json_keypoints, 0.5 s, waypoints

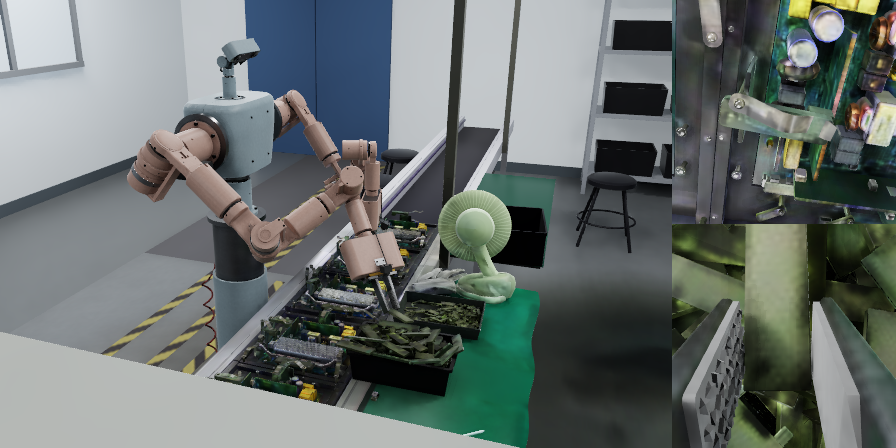R 590 -310 164, 50 -46 -74, -68 -73 -1, 21. L 400 145 116, 0 0 -100, 18 -98 0, 81. Camera 946 -1677 893, -32 88 -34, 94 34 0
{"right": {"points": [530.5, -255.6, 252.5, 604.4, -295.2, 164.2, 576.3, -325.6, 164.0]}, "left": {"points": [400.3, 145.8, 236.3, 409.3, 96.0, 116.4, 391.3, 194.9, 116.2]}}

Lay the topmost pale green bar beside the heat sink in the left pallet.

{"right": {"points": [528.3, -253.8, 277.1, 597.7, -297.4, 188.3, 578.7, -318.1, 188.0]}, "left": {"points": [400.1, 145.7, 236.1, 409.2, 95.2, 116.3, 391.1, 195.3, 115.9]}}
